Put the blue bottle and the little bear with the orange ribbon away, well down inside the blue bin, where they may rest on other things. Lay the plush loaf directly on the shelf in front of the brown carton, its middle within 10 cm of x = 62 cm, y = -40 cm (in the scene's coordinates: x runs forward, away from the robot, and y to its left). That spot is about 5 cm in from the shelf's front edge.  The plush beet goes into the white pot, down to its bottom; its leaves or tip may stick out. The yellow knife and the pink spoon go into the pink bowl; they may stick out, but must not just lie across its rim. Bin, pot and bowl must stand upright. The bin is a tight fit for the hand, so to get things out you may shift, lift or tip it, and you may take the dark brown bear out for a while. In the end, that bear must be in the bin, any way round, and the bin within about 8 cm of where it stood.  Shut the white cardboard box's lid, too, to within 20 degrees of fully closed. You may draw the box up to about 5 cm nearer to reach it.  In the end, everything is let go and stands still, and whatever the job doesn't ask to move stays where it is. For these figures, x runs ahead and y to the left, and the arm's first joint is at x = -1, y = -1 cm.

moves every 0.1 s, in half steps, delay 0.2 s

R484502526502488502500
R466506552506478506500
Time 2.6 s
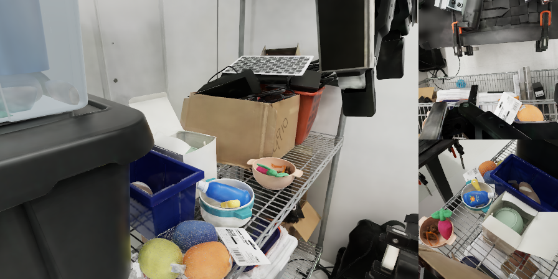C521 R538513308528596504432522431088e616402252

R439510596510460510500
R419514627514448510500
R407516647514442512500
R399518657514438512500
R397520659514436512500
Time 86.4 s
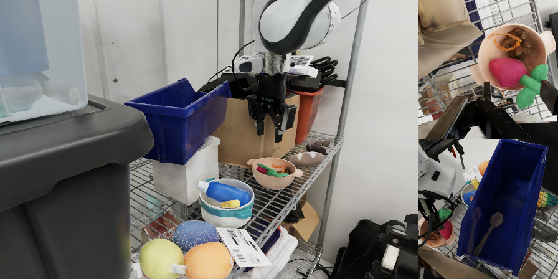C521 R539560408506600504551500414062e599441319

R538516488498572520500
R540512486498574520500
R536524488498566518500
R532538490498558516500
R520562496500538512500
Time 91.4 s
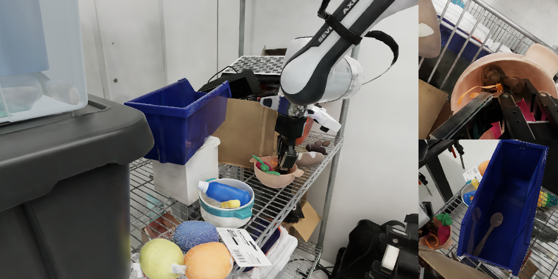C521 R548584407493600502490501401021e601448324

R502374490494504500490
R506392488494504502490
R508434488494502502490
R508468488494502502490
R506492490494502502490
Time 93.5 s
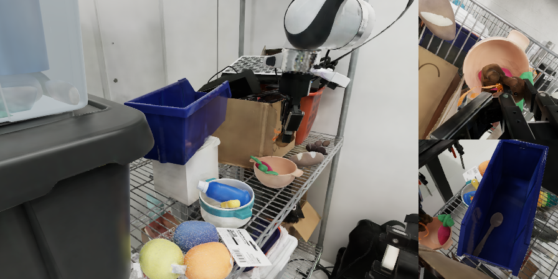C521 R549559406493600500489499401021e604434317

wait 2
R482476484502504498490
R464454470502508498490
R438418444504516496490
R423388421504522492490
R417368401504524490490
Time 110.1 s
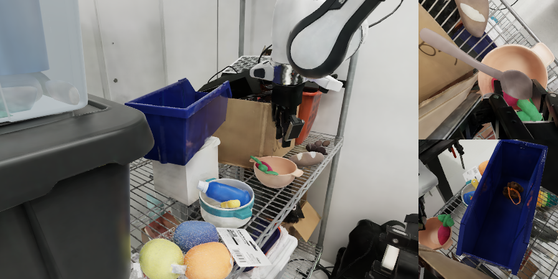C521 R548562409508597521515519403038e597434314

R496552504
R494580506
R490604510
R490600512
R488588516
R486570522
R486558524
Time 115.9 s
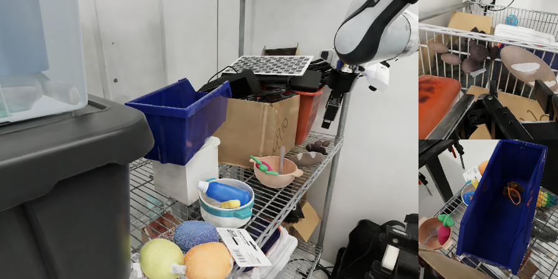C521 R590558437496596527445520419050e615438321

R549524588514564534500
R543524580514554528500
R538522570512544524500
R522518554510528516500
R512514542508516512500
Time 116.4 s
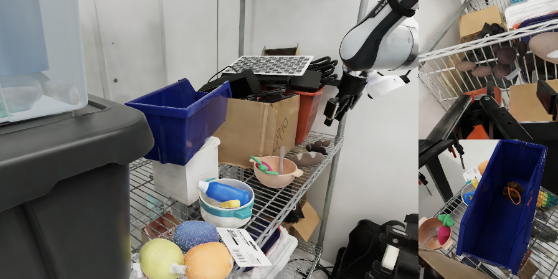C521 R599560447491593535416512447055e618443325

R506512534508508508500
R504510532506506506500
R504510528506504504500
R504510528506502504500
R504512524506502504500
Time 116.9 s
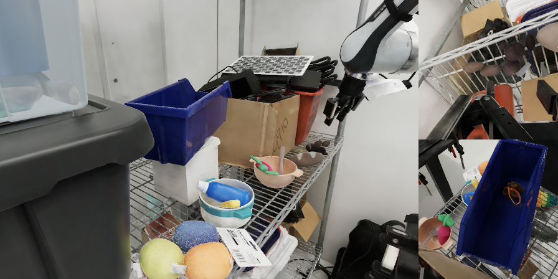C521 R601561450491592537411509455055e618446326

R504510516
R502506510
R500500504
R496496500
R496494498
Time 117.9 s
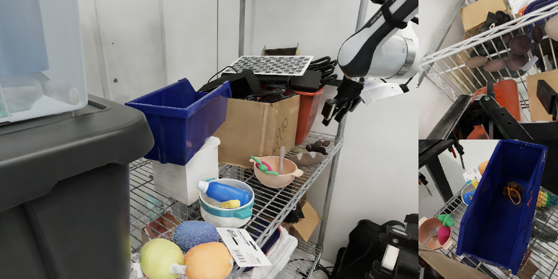C521 R601563454489591540410508456055e619450328

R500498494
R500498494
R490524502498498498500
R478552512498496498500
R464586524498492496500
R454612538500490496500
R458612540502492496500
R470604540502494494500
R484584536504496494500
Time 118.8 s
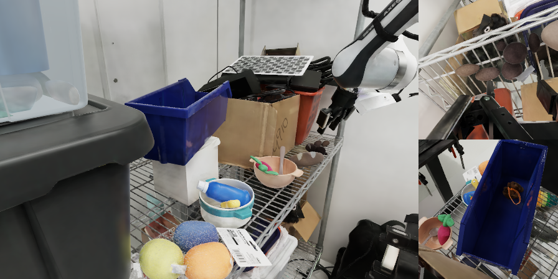C521 R597572454488592538412507453055e618456330

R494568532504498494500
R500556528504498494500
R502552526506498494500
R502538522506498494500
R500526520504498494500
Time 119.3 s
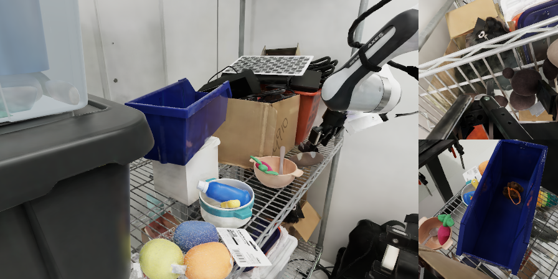C521 R594586456487592537412507452055e616469334

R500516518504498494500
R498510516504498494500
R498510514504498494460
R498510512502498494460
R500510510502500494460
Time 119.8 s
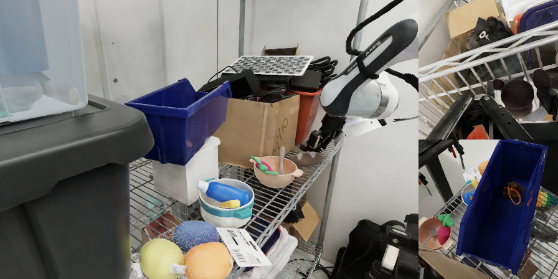C521 R594589457487592538412507452053e616473334

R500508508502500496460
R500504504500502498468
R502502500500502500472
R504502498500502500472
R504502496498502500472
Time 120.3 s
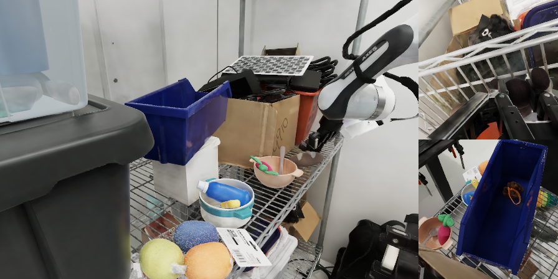C521 R594590459489591539414510451028e614475334

R504502496
R502502496
R502502496
R500502496
R502480494
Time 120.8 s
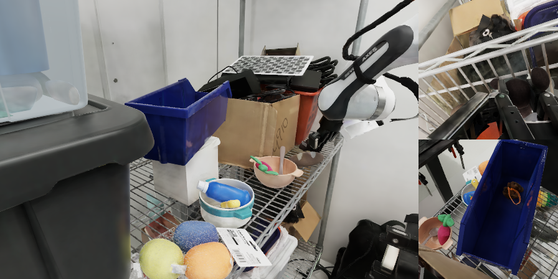C521 R594590459489591539413510452028e614475334

R502456494
R502422490
R502392484
R500356468
R498334454
R496344448
R494362446
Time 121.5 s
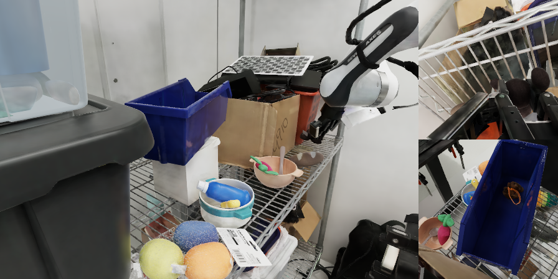C521 R594578461490591541413511453028e615467333

R492408450
R492448456
R494478462
R494492468
R494492474
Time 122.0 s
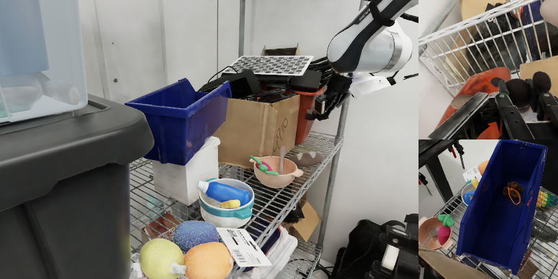C521 R595559458490591540413511453028e615451328

R492488480
R494486486
R496488492
R500494498
hold
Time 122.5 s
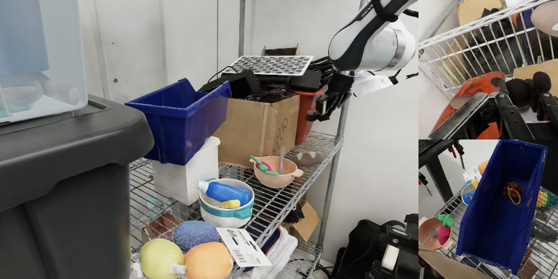C521 R594558454490592538413511452028e615448327

R502504504
R502504504
R498504504
R498504506
R496504506
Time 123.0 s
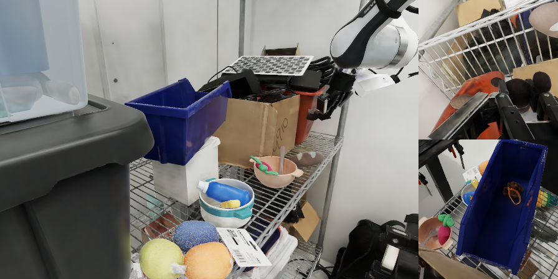C521 R594558454489592538413510452028e615446326

R498504506
R498504506
R500504506
R484486486
R466466466
R442436432
R423410399
R413390373
R415382359
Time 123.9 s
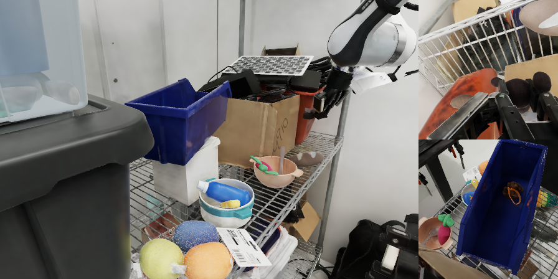C521 R588555451488592538414509450028e614443324

R417386355500502496490
R419394357500498492490
R411406365500490488490
R405416373498484486490
R397424381496480484490
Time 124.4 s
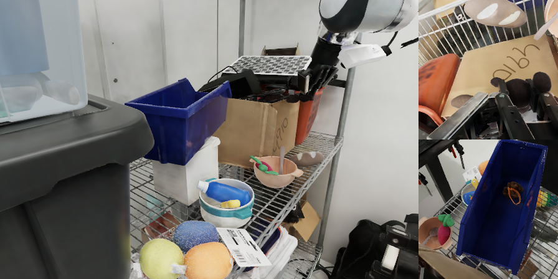C521 R567536431486591538416509447028e607425309

R395428391496478482490
R393430397498476480490
R391430403498476480490
R387438415498478482490
R382442429498480484490
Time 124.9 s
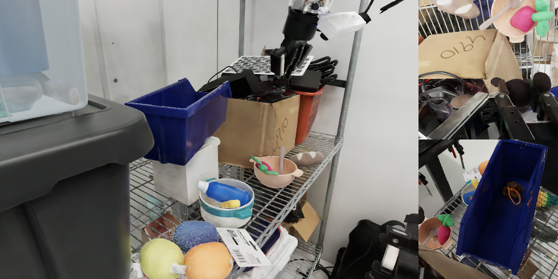C521 R541522412487593535428515433028e601416296

R378456459500486486490
R376468485500492488490
R376488513502498490490
R374504535502502492490
R372516549502506494490
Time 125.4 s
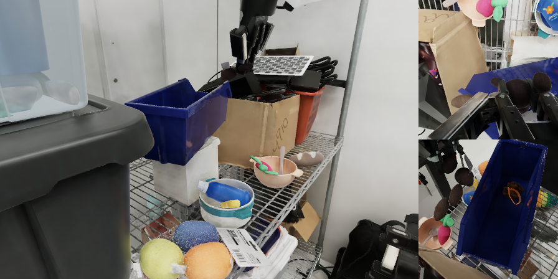C521 R516513398488594531440518422027e595416291

R370520555502508496490
R384518553504508496490
R398512551504508496490
R434506542504506494490
R464500534504506494490
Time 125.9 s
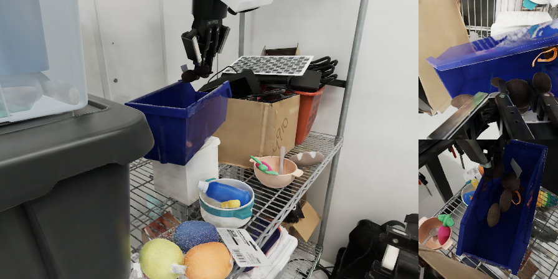C521 R493515402488595530441518421027e583427299

R488524530506508494490
R498552526506508496490
R502586524506506496490
R502608528506506496490
R502618530508506498490
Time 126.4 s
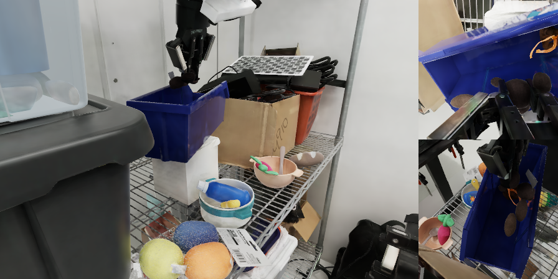C521 R487520405489595529440518422027e578436303

R500620530508506498490
R500602526508504500490
R498584524508504500490
R496562524508504500490
R496550522508504500490
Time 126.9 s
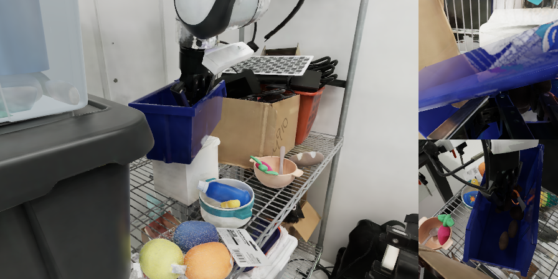C521 R488543407490595529440517422027e574444308

R496534520508506500490
R496530514506506500490
R494526510506504500520
R494524508506504500520
R494522508506504500520
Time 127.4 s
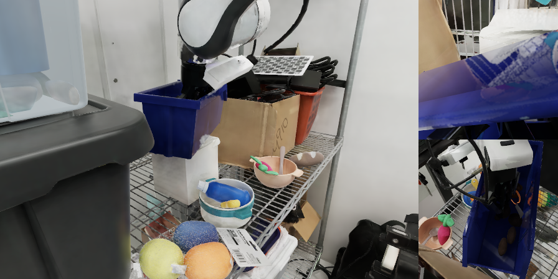C521 R488548408490595530440518422027e573448309

R494518508506504500512
R498506510506504498500
R498494510
R498486508
R500488504
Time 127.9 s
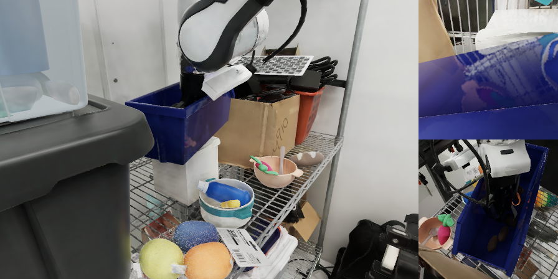C521 R487553409491595531439519423047e572450310

R502494500
R504498498
R506500498
R506500496
R504500496
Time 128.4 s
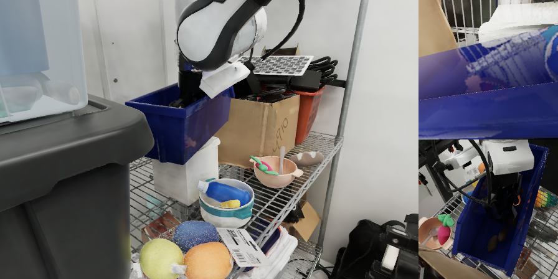C521 R487551410491594533439521424047e572450310

R504500496
R504500496
R504500496
R504500496
R504500496
R502500496
R502498496
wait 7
R500470496
R500440496
R500406492
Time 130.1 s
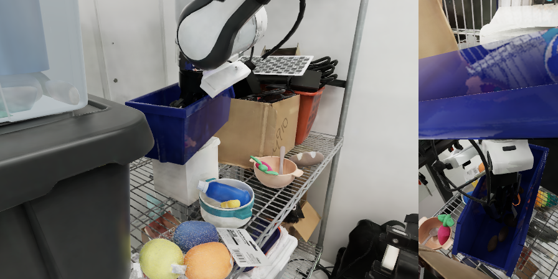C521 R487551410492594533439521424047e572449309

R500382490
R502370480492490506500
R502368474484482512500
R502374452476472518500
R504378438474466522500
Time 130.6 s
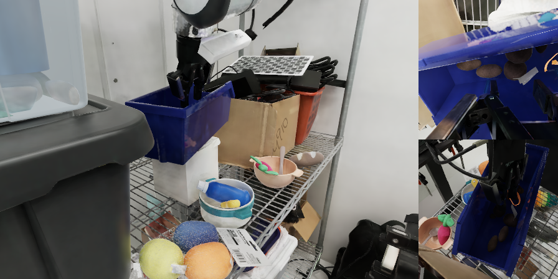C521 R486532409491594533439521423047e575441306

R497402402480466518506
R487422368488466512506
R479442342494470508509
R477452328496472506500
R485462356500478506506
